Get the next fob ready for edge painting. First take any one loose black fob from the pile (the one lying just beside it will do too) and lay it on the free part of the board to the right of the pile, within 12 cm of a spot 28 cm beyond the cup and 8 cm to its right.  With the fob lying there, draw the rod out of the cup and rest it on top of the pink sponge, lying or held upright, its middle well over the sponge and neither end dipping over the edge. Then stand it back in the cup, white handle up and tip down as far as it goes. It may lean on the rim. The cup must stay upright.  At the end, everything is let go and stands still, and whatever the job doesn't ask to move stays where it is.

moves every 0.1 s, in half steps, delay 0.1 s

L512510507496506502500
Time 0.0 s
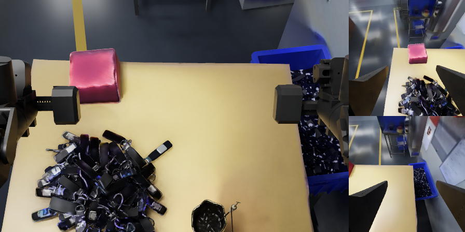C562 R559670351501564576600498500086 L432671351498564576600501502086

L543542524486520505500
L586584542474538509500
L626622544465556514500
L656646532461568514500
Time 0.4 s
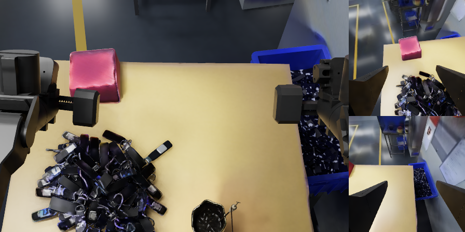C562 R559670351501564576600498500086 L444683356508574567599504484086

L667662507459572516500
L661662482461570516500
L642648463465564516500
L608620456473550511500
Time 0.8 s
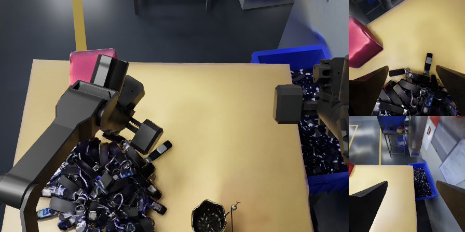C562 R559670351501564576600498500086 L476715356525591534579502438086

L564574469484532507500
L525530487494512502500
L504504498
hold
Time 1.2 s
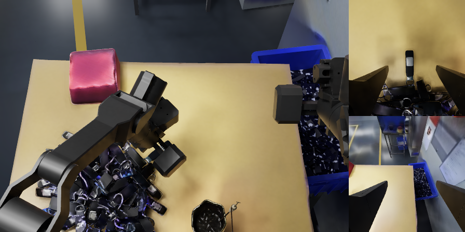C562 R559670351501564576600498500086 L487728350526594519565498424086

hold
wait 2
L502510502500500500460
L506522506500500500460
L506528508500498500470
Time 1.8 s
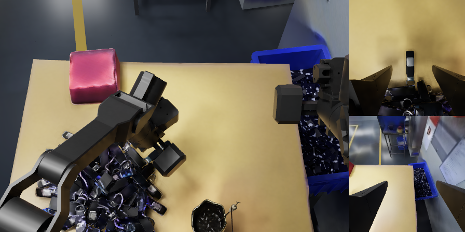C562 R559670351501564576600498500086 L487729350526594520565498424061

L506526508500498500491
L506522506500498500508
L504522506
L504516504
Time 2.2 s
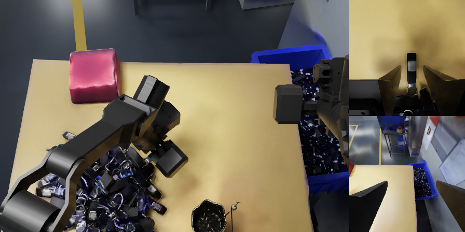C562 R559670351501564576600498500086 L488734352526594520566498425040

L502514502
L502510500
L500510500
L500510500
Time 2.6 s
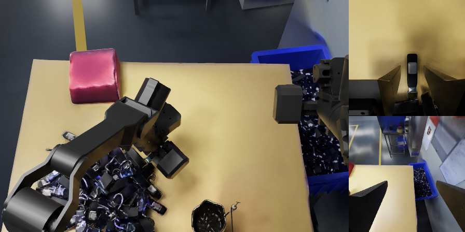C562 R559670351501564576600498500086 L488737352526594520566498425040

L502506500500500500460
L502502500500500500460
L500500500500500500474
L500500500500500500487
